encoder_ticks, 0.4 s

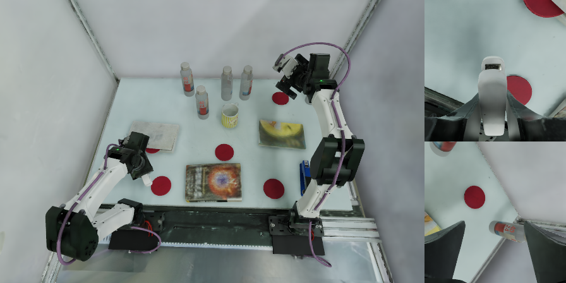R joints -3 104 96 -27 -19 -58, 523 -303 256, 80 29 -53, 60 -53 60, 87. L joints -13 59 39 -53 -17 -40, 178 294 79, 33 21 -92, 50 -86 -1, 30. Camera -175 -24 950, 50 5 -86, 4 -100 -3
2009,3226,3144,1736,1831,1392,87,1902,2717,2486,1441,1859,1594,30

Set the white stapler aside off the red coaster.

2009,3226,3144,1736,1831,1392,87,2172,2740,2509,1514,1972,1899,12
